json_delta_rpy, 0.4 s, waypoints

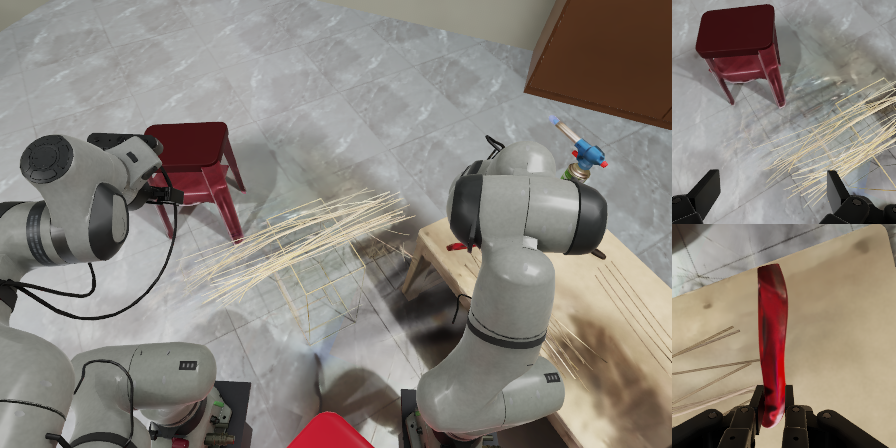R 510 -467 58, 0 0 -100, 98 19 0, 20. L 348 362 415, 49 1 -87, 1 -100 -1, 88. Camera -176 -32 1124, 56 1 -83, 4 -100 2

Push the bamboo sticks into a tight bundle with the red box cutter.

{"right": {"position": {"x": -106.7, "y": -15.3, "z": 2.0}, "rotation": {"roll": 0.1, "pitch": -0.1, "yaw": -24.9}, "grip": 0.00}}
